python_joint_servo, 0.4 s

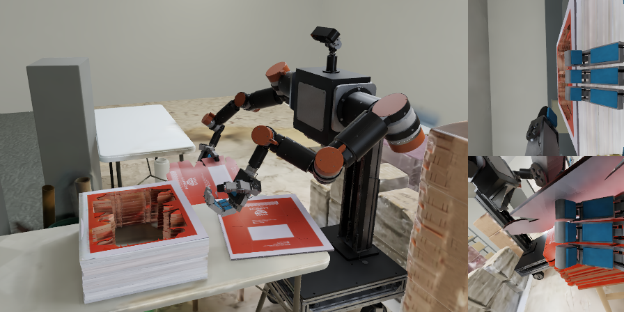R joints 146 -35 -37 27 -151 -63 143, 333 -562 -20, -59 81 -4, -27 -15 95, 0, tips -107 -72 131, -77 -77 105, -51 -89 94, -27 -106 92. L joints -144 -87 -44 75 -19 -91 -42, 615 270 213, 91 2 41, 37 -49 -79, 29, tips -100 67 135, -94 108 131, -68 123 129, -39 133 121. Camera 1035 1614 867, -32 -88 -34, -94 34 0
right.servo_j([2.541, -0.615, -0.645, 0.466, -2.630, -1.092, 2.492])
right.gripper.move(0.000)
right.move_thumb(-0.107, -0.072, 0.131)
right.move_index(-0.077, -0.077, 0.105)
right.move_middle(-0.051, -0.089, 0.094)
right.move_ring(-0.027, -0.106, 0.092)
left.servo_j([-2.522, -1.513, -0.765, 1.312, -0.324, -1.597, -0.735])
left.gripper.move(0.029)
left.move_thumb(-0.100, 0.067, 0.135)
left.move_index(-0.094, 0.108, 0.131)
left.move_middle(-0.068, 0.123, 0.129)
left.move_ring(-0.039, 0.133, 0.121)

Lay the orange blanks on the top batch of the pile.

right.servo_j([2.518, -0.636, -0.803, 0.503, -2.515, -0.915, 2.557])
right.move_thumb(-0.107, -0.070, 0.133)
right.move_index(-0.078, -0.078, 0.105)
right.move_ring(-0.027, -0.105, 0.091)
left.move_middle(-0.068, 0.122, 0.129)
left.move_ring(-0.038, 0.132, 0.120)
